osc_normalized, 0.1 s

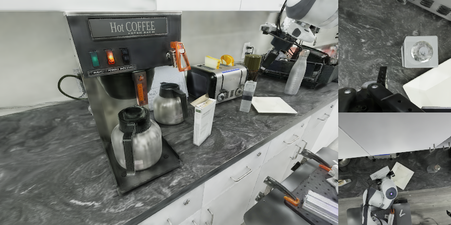R 471 -96 213, 35 15 -92, 40 -91 0, 81. Camera 49 634 426, 75 -43 -49, -51 -86 -3

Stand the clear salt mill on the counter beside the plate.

[0.000, 0.000, 0.000, 0.000, 0.000, 0.000, -0.83]
